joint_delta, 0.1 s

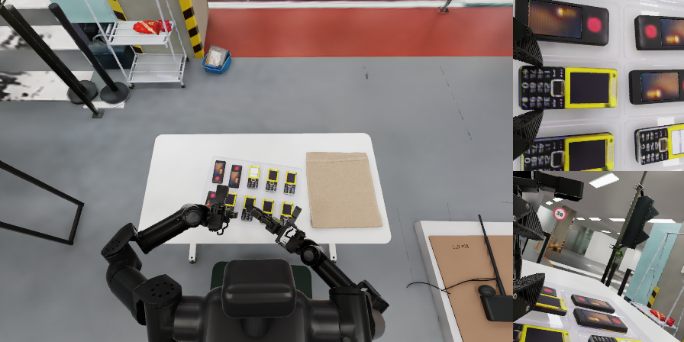R joints -2 -31 41 -100 -86 7 18, 404 54 124, 58 81 0, 31 -22 -93, 41. L joints -43 52 -66 -112 113 36 65, 401 160 30, 34 -5 -94, -13 -99 0, 55. Camera 66 -10 1243, 42 3 -91, 3 -100 -2

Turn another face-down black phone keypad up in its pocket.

R501500499499500499499501 L508496494510485495488493
